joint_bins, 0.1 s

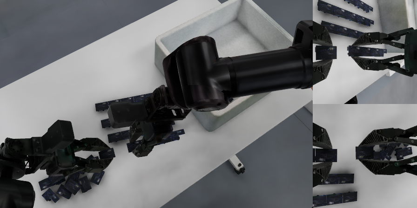R joints -65 -40 78 -108 -51 62 15, 424 -38 72, 13 40 -91, 96 -29 1, 26. L joints -39 30 -45 -78 1 7 -77, 440 35 78, -19 -70 -68, -97 26 0, 26. Camera 172 55 834, 38 -25 -89, -55 -84 0

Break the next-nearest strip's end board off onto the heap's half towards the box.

130 129 130 132 132 123 128 0 135 135 132 118 132 132 133 0
